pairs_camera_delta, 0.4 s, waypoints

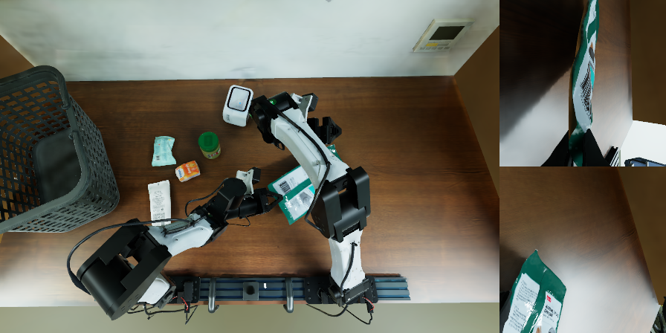R 204 -95 738, 81 -6 59, 59 4 -81, 94. L 84 94 780, 87 -11 49, 44 -30 -85, 7. Camera 860, -2 -37 -93

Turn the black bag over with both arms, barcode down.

R: grip=-1 | L: position x=+91 y=-2 z=-51 rotation rx=+24.6 ry=-10.5 rz=-16.7 grip=-7
